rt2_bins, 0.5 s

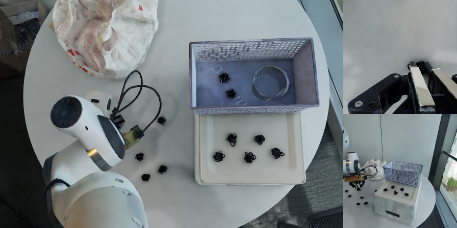R 571 242 16, -1 0 -100, -54 84 0, 16. Camera 447 -10 933, 19 6 -98, -2 -100 -7

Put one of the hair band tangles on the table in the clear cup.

0 127 128 135 128 128 128 255
